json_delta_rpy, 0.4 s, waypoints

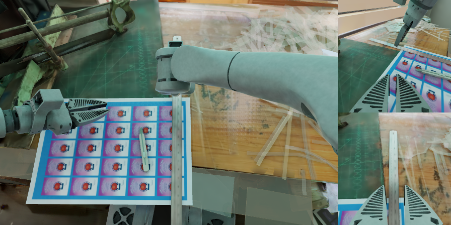R 612 6 42, 38 3 -92, 10 -100 1, 49. L 501 219 68, 46 -66 -59, -83 -56 -1, 17. Camera 206 -48 802, 38 8 -92, 12 -99 -4

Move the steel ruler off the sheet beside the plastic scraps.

{"right": {"position": {"x": 2.4, "y": 0.3, "z": -3.0}, "rotation": {"roll": 0.1, "pitch": 0.2, "yaw": 0.0}, "grip": 0.42}, "left": {"position": {"x": -0.8, "y": 2.7, "z": -1.0}, "rotation": {"roll": 0.0, "pitch": 0.0, "yaw": 0.5}}}
